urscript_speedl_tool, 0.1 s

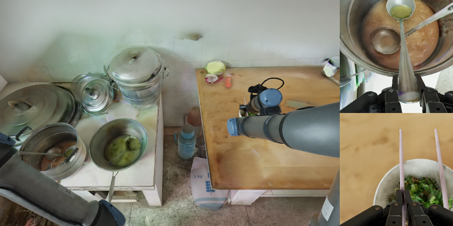R 410 817 677, 6 86 50, 99 0 -12, 5. L -806 818 436, 38 91 15, 37 0 -93, 25. Camera 1011, -2 77 63, 100 3 0

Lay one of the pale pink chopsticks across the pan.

speedl(in_tool([0.078, -0.043, -0.166, 0.00, 0.00, 0.00]), a=5) # right
rq_move(255) # right
speedl(in_tool([-0.006, -0.001, -0.011, 0.00, 0.00, 0.00]), a=5) # left
rq_move(114) # left
